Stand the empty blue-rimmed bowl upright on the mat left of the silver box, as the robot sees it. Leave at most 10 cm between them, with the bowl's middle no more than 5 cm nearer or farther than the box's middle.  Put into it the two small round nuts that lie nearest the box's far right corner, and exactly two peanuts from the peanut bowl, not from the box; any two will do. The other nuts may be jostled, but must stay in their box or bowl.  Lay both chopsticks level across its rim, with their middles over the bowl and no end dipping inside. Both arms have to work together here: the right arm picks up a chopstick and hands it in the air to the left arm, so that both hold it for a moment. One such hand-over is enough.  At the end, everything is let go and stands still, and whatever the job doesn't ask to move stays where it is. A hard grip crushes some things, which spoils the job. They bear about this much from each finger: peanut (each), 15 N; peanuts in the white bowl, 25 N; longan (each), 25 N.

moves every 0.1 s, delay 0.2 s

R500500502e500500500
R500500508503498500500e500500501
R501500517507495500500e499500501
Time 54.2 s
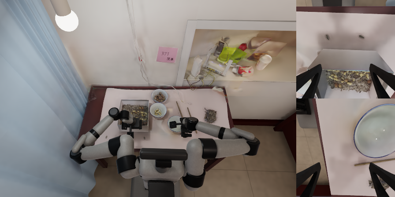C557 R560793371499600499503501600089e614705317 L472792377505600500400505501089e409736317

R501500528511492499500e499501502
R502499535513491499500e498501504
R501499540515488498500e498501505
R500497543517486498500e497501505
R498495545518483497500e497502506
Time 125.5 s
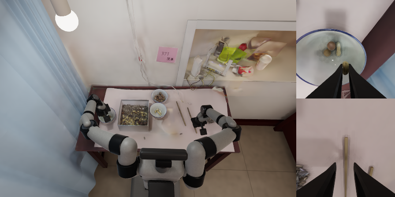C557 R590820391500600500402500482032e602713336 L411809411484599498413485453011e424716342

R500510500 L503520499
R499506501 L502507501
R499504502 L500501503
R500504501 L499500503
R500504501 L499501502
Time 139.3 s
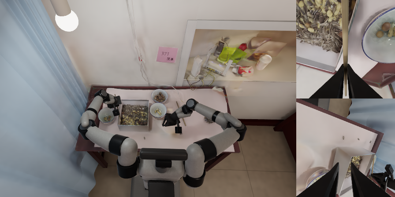C557 R524779376442580484423439478021e604703334 L434794425508597522404513474006e423711341

L461497480492495504500e502500503
L479498489495497502500e501500502
L492499496e501500502
hold
hold
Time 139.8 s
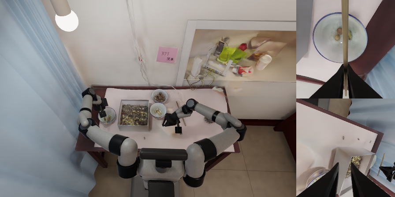C557 R524779376442580484423439478021e603703334 L412793417497600509406500465006e423711342

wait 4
R504506505501500498500e499502502
R515519519504500493500e496507507
R531536538507501486500e491513513
R544550549509502480500e486518518
R554556552509502475500e483521521
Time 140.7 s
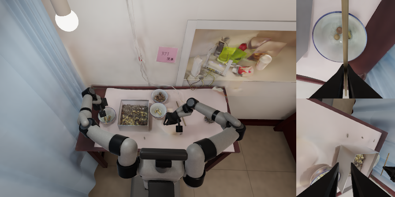C557 R529783381447583487420445476021e602705335 L412793417497600508406500465006e424711342

R559554549507502474500e480523521
R559549542506502474500e479523520
R554542531504502477500e481521516
R542532520502502482500e483517513
R526520511500501488500e489511508
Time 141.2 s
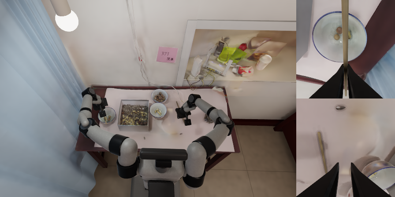C557 R559807404486599500404487476021e595713344 L412793417497600508406500465006e424711342

R509509503500500494500e494506504
R499504500
R500502499
R501503499
R500503499
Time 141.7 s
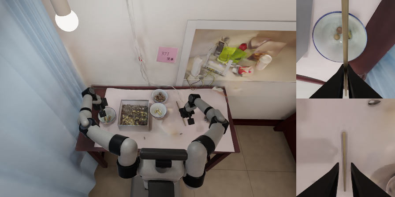C557 R569813408500600500402500478021e591717347 L412793417497600508406500465006e424711342

R500503499
hold
hold
hold
R500508499500500500511 L500515499
R500515497500500501511 L499530499
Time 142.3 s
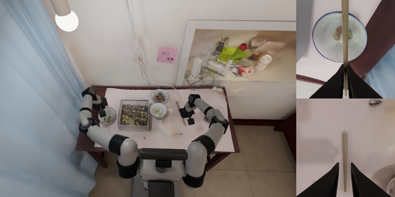C557 R569813408501600500402501478021e591717347 L412793417497600508406500465006e424711342

R501520495499499501506 L500540498
R501520496 L501542497
R501521499 L501527499
R500521500 L501514500
R499515500 L500505502
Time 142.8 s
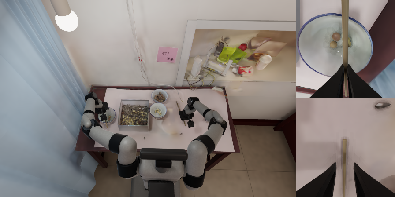C557 R570821407501600500403501476031e590722348 L411807416497600507406499466006e425719344

R499507500 L499502503
R500502502 L500501502
R501502503 L499502501
R501502503 L499503501
R500503502 L499503501
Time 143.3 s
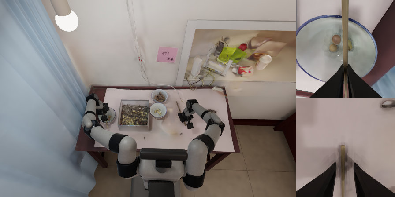C557 R569826406501600500403501476031e589726348 L411809417497600507406499466006e426721345

R500502501500501500469 L500502501501499500514
R501501501500501500469 L500502500501499499509
R501500501500501500483 L499502499500500500505
R501500501500501501494 L498501499
R501500501500501500494
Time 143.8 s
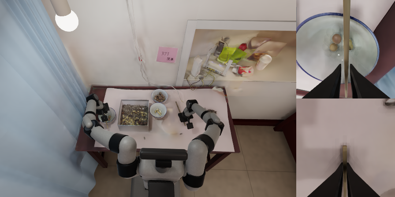C557 R569827406501600500403501476006e588726348 L411810417497600508406500466016e426721345

R501500502500501500494
R501492501 L501490501
R500484500 L500480501
R501484501 L497479500500500501514
R503488502 L496481501500500501514
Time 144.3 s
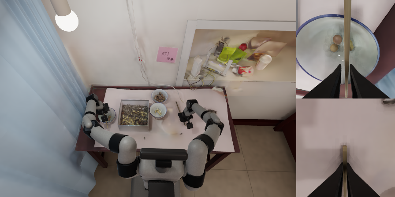C557 R569826406500600500402500478006e588726348 L412809417498600508406501466016e426721344

R503494499 L497488499499500501509
R502496497 L499492498
R502497497 L498493499
R501496499 L497492499
R501496499 L498492499
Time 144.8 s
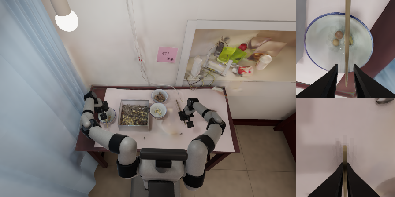C557 R569822407500600500402500478006e590723348 L412803417498600508406501465029e424717344

R501496499 L498493499
R502497499 L498493499
R502498498 L498496499
R502498498 L498497499
R501498498 L499498499
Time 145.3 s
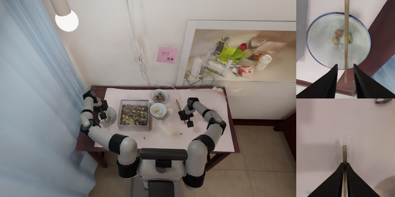C557 R569822407500600500402500478006e590723348 L411800417498600508406501465029e424715343

R501498499 L499499499
L499499499
L498498499
L498498500
hold
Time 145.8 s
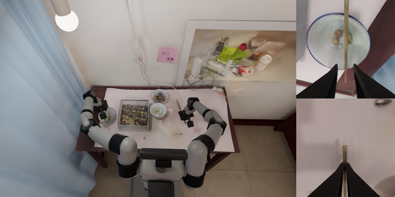C557 R569821407501600500403501478006e590722348 L411800417498600508406501465029e424715343

hold
hold
R496498499500500502494e502499499
R484492495500499506494e505496497
R468484490500499512494e510492494
R454475485499499516494e513489492
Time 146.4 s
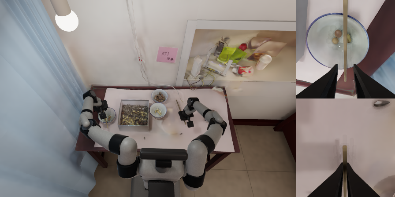C557 R568820406499600500403499477006e591722347 L411799417498600508406501465029e424715343

R446467477498498519494e515487489
R443460468496498521494e517484487
R444456461494498522494e517483485
R449453458493499521494e516483485
R454452456493499519494e515484485
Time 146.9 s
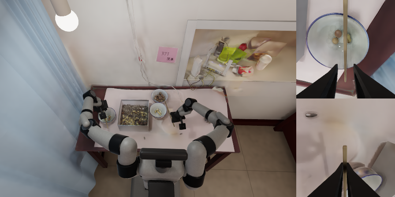C557 R541805394468594494409467474006e597716342 L411799417498600508406501466029e424715343

R463457459493499516494e513486486
R474467469494500512494e509490489
R485480482496501507494e505494493
R494491494499501503494e502497497
R499498501
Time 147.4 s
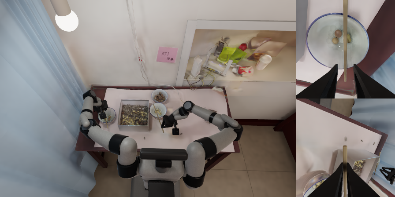C557 R521785375443580483423441478006e603710336 L411799417498600508406501465029e424715343

R500500502
hold
hold
hold
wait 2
L503500502501501500500e498499498
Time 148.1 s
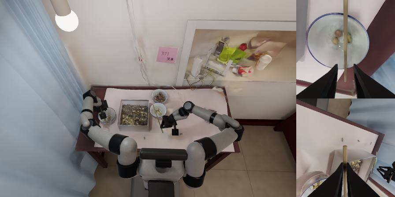C557 R520784374442579483424439478006e603709335 L411799417498600508406501466029e424715343

L512497508504502499500e498498497
L525495516507504498500e497497496
L538493520509505496500e497496495
L551489522511506494500e496495494
L562487519511507492500e496494493
L572486513511507490500e495494492
L580486503509506488500e495493491
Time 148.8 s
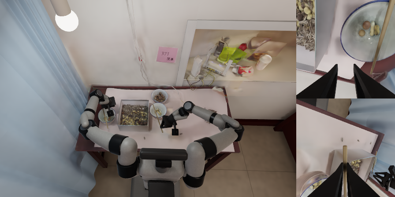C557 R520784374441579483424439478006e603709335 L430795426507597522404513475029e423713341

L585485491507505486500e494492490
L584484480505503485500e494492489
L581484470502502484500e494492488
L575485462499501484500e495493489
L567485458496499485500e495493489
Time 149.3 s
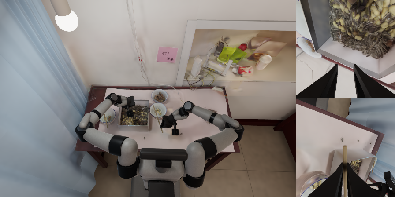C557 R520784374441579483424439478006e603709335 L469788424530589533408536486029e420710337

L558485456495498486500e496493490
L547486458494498488500e496494491
L537489463494498491500e497495492
L526491472495498493500e498496494
L514496482497499496500e498497496
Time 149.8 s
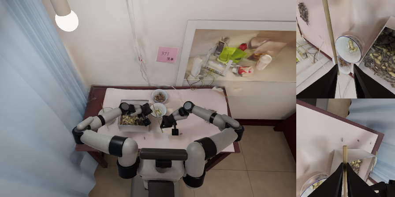C557 R520784374441579483424439478006e603709335 L504779401553580528421559482029e418707332

L503499492e499499497
L499501497
L500501498
L500501498
L500501498
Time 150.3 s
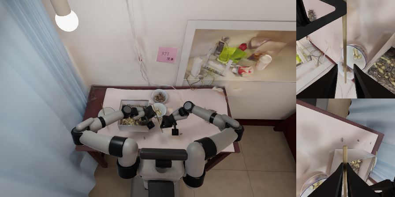C557 R520784374441579483424439478006e603709335 L509777395556579526424561479029e418706331

L501501498
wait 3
L506508502
L511514505
L514517504
L512517503
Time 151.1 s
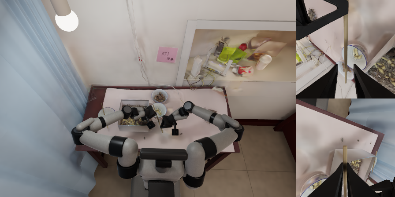C557 R520784374441579483424439478006e603709335 L510778396557578526425562479029e418707332

L508513503
L505511503
L502506502500500501477
L501504501500500501477
L500502500500500501489
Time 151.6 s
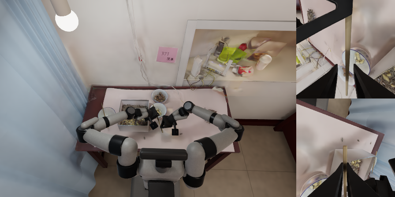C557 R520784374441579483424439478006e603709335 L515783397557578525425563478023e420712336

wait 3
L500501501500500500507
hold
R500500500500500500516
R500500500500500500516
R500500500500500500514
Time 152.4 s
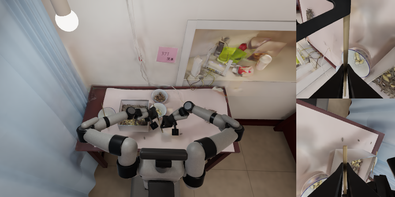C557 R520784374442579484423439479007e604709335 L515784397557578525425562478006e421712336

hold
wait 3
R503495501
R506491502
R508489503
R507489504
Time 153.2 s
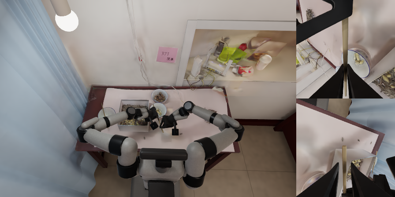C557 R520783374442580484423439478021e604708335 L515784397557578525425562478006e421713336

R505491503
R504493502
R504494502
R504494502
R504493502
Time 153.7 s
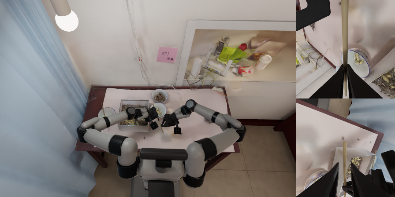C557 R523780375442580484423440478021e604706334 L515784397557578525425562478006e421713336

R504493502
R502495503
R501497502
R500498501
R500498500
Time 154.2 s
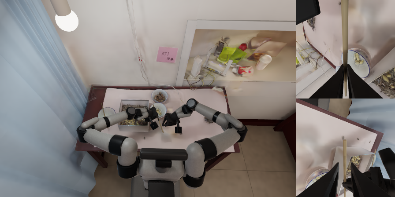C557 R524778375442580484423440478021e605705333 L515784397557578525425562478006e421713336

R500498500
R500498501
R500498501
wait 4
L497502503500500501500e500500501
L487505512501501504500e501500502
L473509523503501508500e501500503
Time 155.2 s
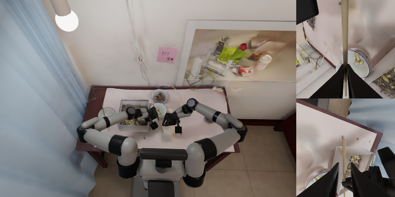C557 R524778375442580484423439478021e605705333 L515784397557578525425562478006e421713336

L458512533504501511500e502500504
L444515538503501514500e503500505
L430515541502501516500e503500506
L420514538500500518500e504500507
L412512532498498519500e504499507
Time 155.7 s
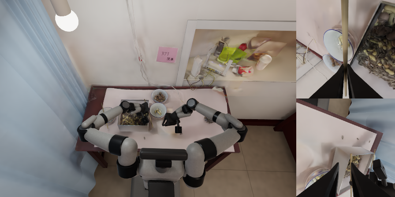C557 R524778375442580484423439478021e605705333 L495790413543585529415549482006e421713338

L408509522495497518500e504499507
L408505512493496516500e504499507
L411503502491495515500e504499506
L420502491490494513500e503499506
L434501485490494510500e503499505
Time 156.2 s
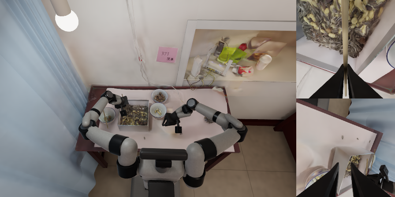C557 R524778375442580484423439478021e605705333 L448795426514596524405519476006e423712341

L447500482490495507500e503499504
L463498484492497504500e503500504
L480499490496498502500e502499502
L495500497e501500501
hold
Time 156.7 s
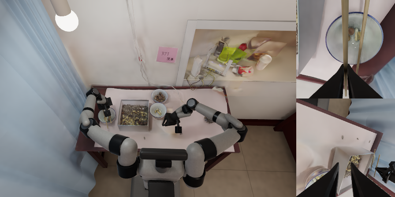C557 R524778375442580484423439478021e605705333 L419795420498600509406501465006e424712343

L502499501
hold
L502500501
L502499501
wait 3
L500512500
L501525500
L503535499
L503540496
L503527498
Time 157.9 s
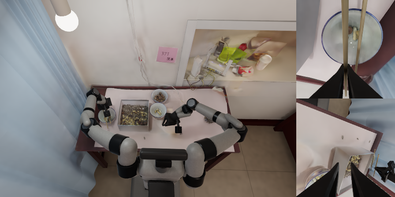C557 R524778375442580484423439478021e605705333 L418797421497599510406500466006e425713344

L503515500
L500509500
L499506501
L500505500500500500514
L501505499499500500509
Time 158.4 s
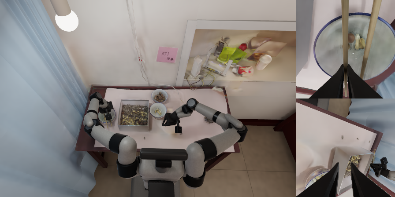C557 R524778375442580484424439478021e605705333 L419809420497600509406500466006e427720346

L501503499500500499505
L500502499
L499502498
L499503497
L499492498
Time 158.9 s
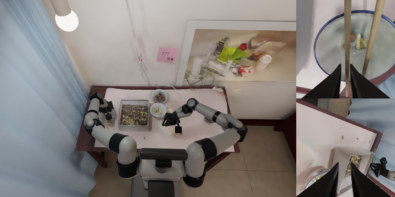C557 R524778375442580484424439478021e605705333 L419809420497600509406500466016e427720346

L500481499
L498464499499500501540
L497449503500500501540
L496463504501500501531
L496485502501500502511
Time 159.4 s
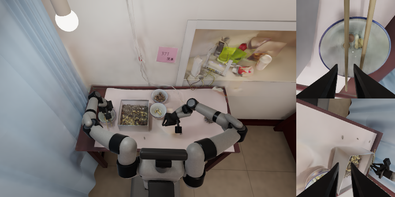C557 R524778375442580484424439478021e605705333 L419802419498600507406501466039e426717345

L499502497
L500504497
L500502498
hold
hold
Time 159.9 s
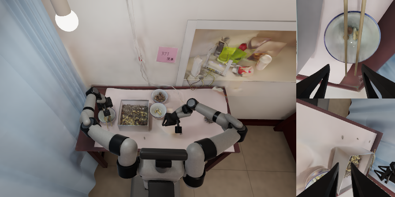C557 R524778375442580484424439478021e605705333 L419795420497600509406500466059e425712344

hold
hold
hold
hold
hold
